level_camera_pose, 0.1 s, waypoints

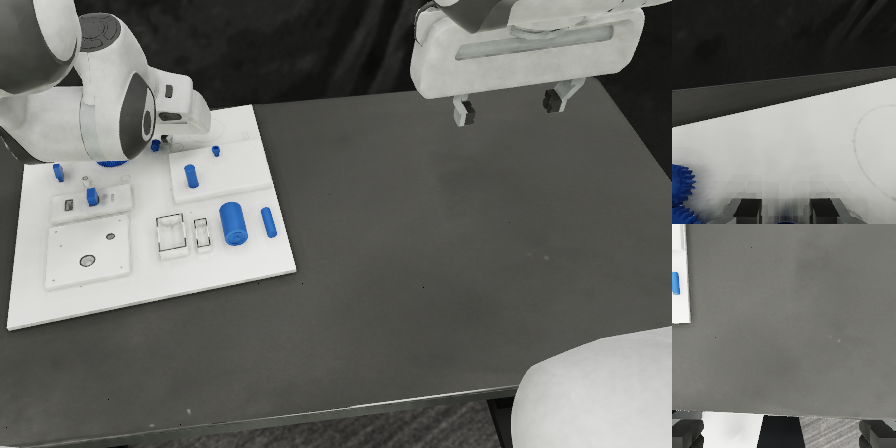R 168 379 490, 2 100 2, 98 -2 19, 78. L -302 673 794, -1 92 39, 100 0 1, 24. Camera 700, 0 75 66, 100 0 0
R542595373502600502598498519078 L425668449499592539600500501024

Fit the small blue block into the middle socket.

L425667444499580559600500501024
